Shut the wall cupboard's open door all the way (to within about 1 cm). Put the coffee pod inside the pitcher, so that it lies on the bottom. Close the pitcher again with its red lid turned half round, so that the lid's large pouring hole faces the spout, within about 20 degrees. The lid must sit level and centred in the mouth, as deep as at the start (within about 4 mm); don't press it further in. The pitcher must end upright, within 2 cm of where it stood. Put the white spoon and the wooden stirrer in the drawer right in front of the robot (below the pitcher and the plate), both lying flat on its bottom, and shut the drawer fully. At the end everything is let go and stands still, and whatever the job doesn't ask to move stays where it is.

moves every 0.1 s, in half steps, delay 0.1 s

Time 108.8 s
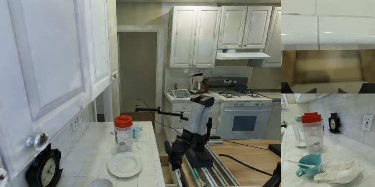C515 R552681454445582511507491599045

R539518523510498484500
R537516524510498484500
R532514524511498486500
R529512526511500487500
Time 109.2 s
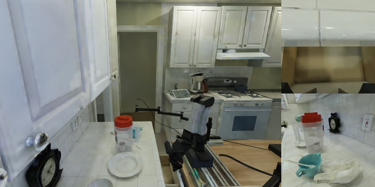C515 R554682453447584510506492600045

R524512526511500490500
R520510526512500492500
R518508527512500494500
R516508528512502494500
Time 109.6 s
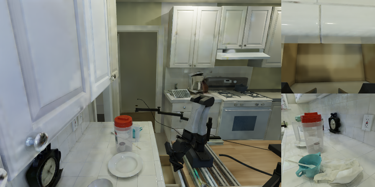C515 R555683453449585509505493600045

R515508526513502495500
R514506527513502495500
R514506527513502495500
R514506527513502495500
R514506527513502495500
R514506527513502495500
R514506527513502495500
R514506527513502495500
R511506526512502496500
R511506526512502496500
R511506526512502496500
R513488538507498492496
R516472553502492486500
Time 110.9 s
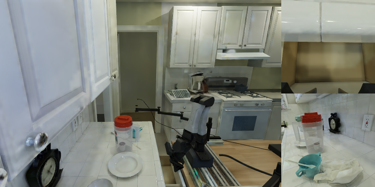C515 R556683453450586508504493600044

R507450562502494486500
R490436559505494493500
R475428547507494496500
R458418542509494500500
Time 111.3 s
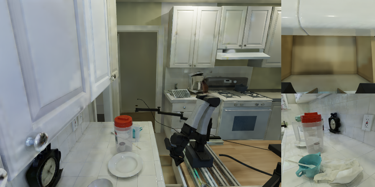C515 R561679461460592506504495600040

R432400537505494511500
R412386534505494518500
R401370544504494521500
R399362552505494518500
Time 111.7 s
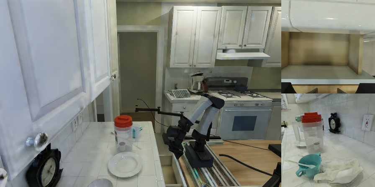C515 R561669467470595505501495600040

R413392545506494521500
R409394556506492521500
R407394573507494519500
R409408567508498520500
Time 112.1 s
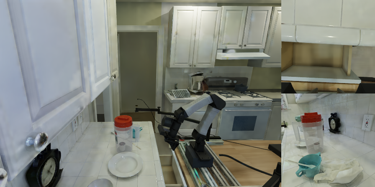C515 R554655472472596502498498600040

R399416570511496526500
R410430571511496521500
R403430583510498520500
R406432580513500525500
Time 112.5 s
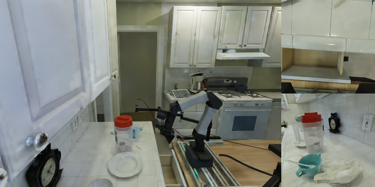C515 R548647479474597498498501600040

R403436583514500527500
R407440590514500522500
R399440606513504520500
R409446594516502523500
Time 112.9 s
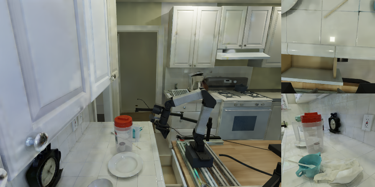C515 R541642486475597495499504600040

R412446595516500523500
R414446600517500520500
R406442616516502519500
R418450603520504521500
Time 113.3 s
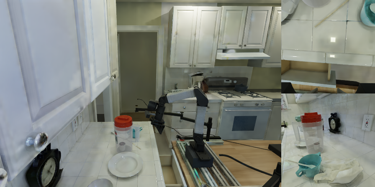C515 R534639495476597492499508600040

R422450601521502519500
R425450604519502515500
R413446619519502515500
R426454610521504519500
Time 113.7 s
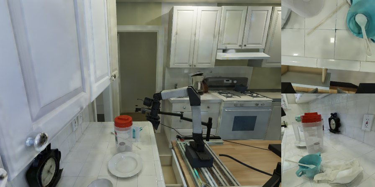C515 R527635504477597491499509600040

R433462602522504516500
R438468593521504514500
R428472596521504514500
R430474596522504516500
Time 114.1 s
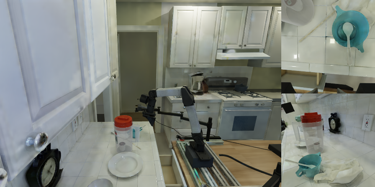C515 R521633512477597490500511599040

R445474586523504518500
R451482575524506517500
R454488564524506517500
R450492564524506517500
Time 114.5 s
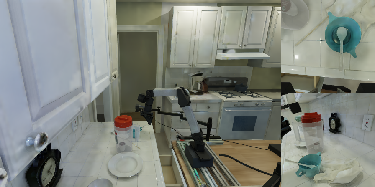C515 R518633516478597489501512599040

R445494564524508517500
R443494565525508519500
R442492566526510520500
R441492569527510522500
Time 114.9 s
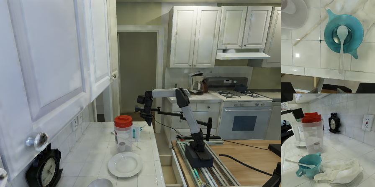C515 R517636516480597487501513599040

R441488569527510522500
R441486569528510524500
R441482569528510524500
R441480569531508525500
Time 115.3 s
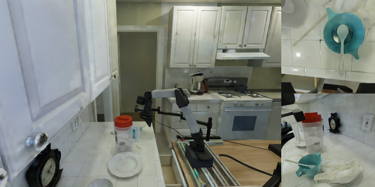C515 R517637516482597487502514599040

R441480569531508525500
R441480569531508525500
R444482567528508524500
R451486557524506521500
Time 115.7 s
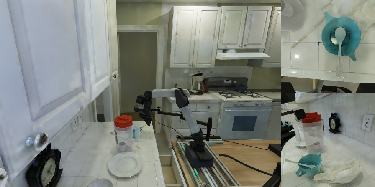C515 R515636517478597490503511599040

R463492542519504515500
R473498530513502511500
R481500521508502507500
R489500513504500507500
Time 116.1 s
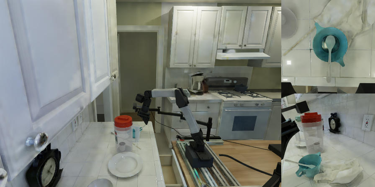C515 R511635522473596498504503600040

R494498505
hold
R502498495
R504500494
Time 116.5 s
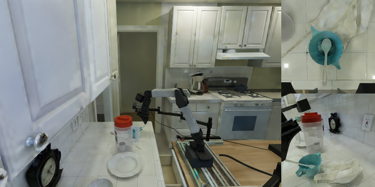C515 R509635524470595500505501600040

R504500494
R504500494
R504500495
R504500495
R504500495
R504500495
R504500495
R491518496500506500496
R477536498502510504500
R474550498502512504500
R470556499502510504500
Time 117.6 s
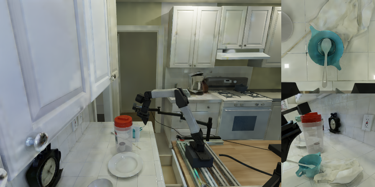C515 R509638524470595500506502600034

R476554497502506499500
R479554495501504497500
R487544496
R492534497
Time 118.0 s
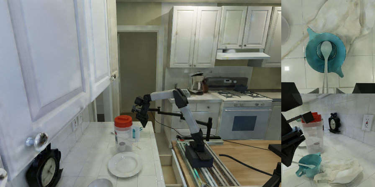C515 R507643523469595500508502600035

R491522500
R491518500
R493518499501504497495
R496516500501502497495
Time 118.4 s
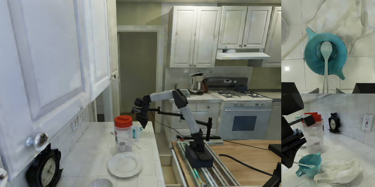C515 R506645523470595500509502600034

R497512499501502497493
R500506500501502497493
R500502500500500500493
R500500500500500500493
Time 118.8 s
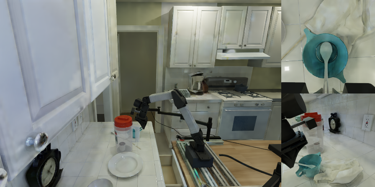C515 R506647523471596501510502600018

R500500500500500500495
R502500499500500500494
R502500499500500500495
R502500499500500500495
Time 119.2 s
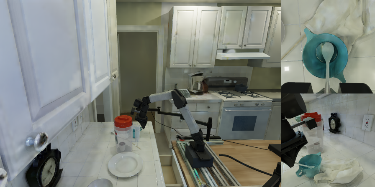C515 R506647523471596501510502600010

R502498499500500500495
R502498499499500498495
R502498499499500498495
R514484497498498496507
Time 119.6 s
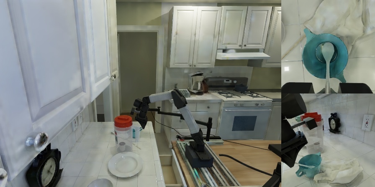C515 R506647523471596501510502600009

R528470493497498495500
R539450489495498491500
R552430487495498489500
R550394488495498494500
